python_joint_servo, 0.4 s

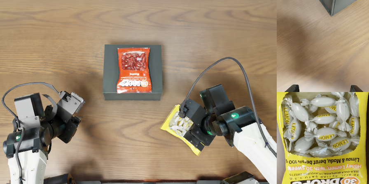R joints 22 70 40 -49 -7 -30, 196 -153 81, 13 18 -97, 79 -62 -1, 89. L joints 12 54 35 -46 26 43, 223 227 125, 47 -32 -82, -57 -82 0, 39. Camera 34 47 903, 33 -2 -95, -1 -100 2
right.servo_j([0.376, 1.219, 0.690, -0.851, -0.127, -0.528])
right.gripper.move(0.089)
left.servo_j([0.215, 0.947, 0.607, -0.800, 0.448, 0.746])
left.gripper.move(0.039)

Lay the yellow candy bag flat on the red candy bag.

right.servo_j([0.395, 1.318, 0.590, -0.654, -0.126, -0.519])
left.gripper.move(0.040)
